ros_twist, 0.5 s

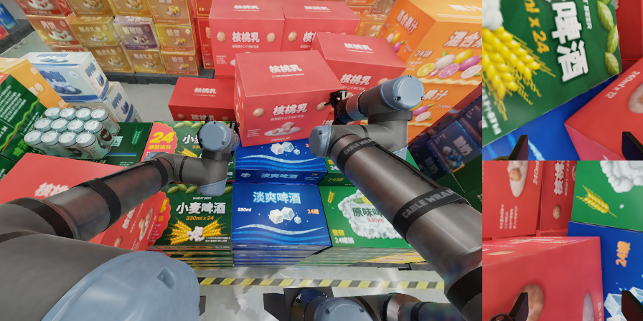R 613 -368 1177, 60 5 -79, -79 -6 -61, 87. L 581 -16 1071, 58 -17 -80, 77 -22 60, 87. Camera 90 -10 1671, 56 -4 -83, -4 -100 2

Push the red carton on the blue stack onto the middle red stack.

right_twist: {linear: {x: 0.001, y: 0.000, z: -0.001}, angular: {x: 0.00, y: 0.00, z: 0.00}}
right_gripper: {position: 0.088}
left_twist: {linear: {x: 0.184, y: 0.048, z: 0.005}, angular: {x: 0.00, y: 0.00, z: -0.38}}
left_gripper: {position: 0.087}
